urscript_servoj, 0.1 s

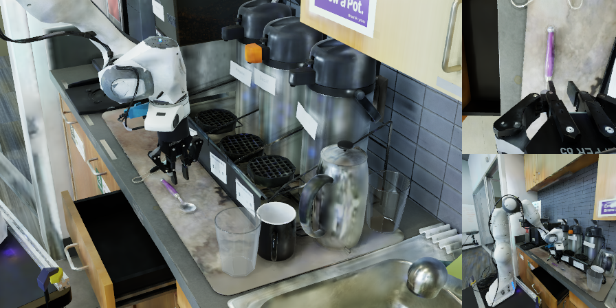R joints -26 1 -6 -143 5 148 62, 413 -257 213, 9 -1 -100, 98 -16 9, 27. Camera -307 -1317 973, 56 67 -48, 77 -64 -1
servoj([-0.4604, 0.0096, -0.1102, -2.5016, 0.0805, 2.5882, 1.0885])
rq_move(177)

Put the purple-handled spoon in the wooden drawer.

servoj([-0.4281, -0.0108, -0.0815, -2.5677, 0.0768, 2.6375, 1.1329])
rq_move(176)
